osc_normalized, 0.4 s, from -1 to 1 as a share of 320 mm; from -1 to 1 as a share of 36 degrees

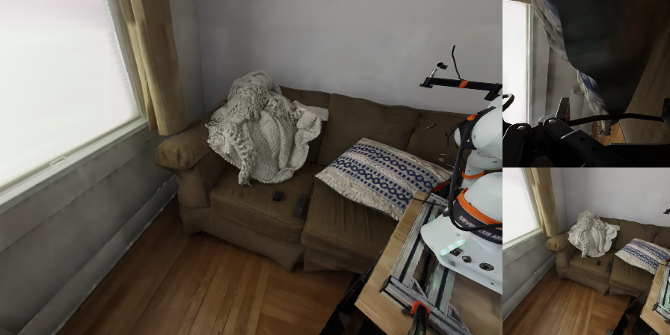R 340 91 104, -62 76 -19, 22 -6 -97, 88. Camera -666 166 795, 57 56 -60, 74 -67 6

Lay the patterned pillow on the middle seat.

[0.062, -0.085, 0.024, 0.132, 0.002, -0.252, -0.99]
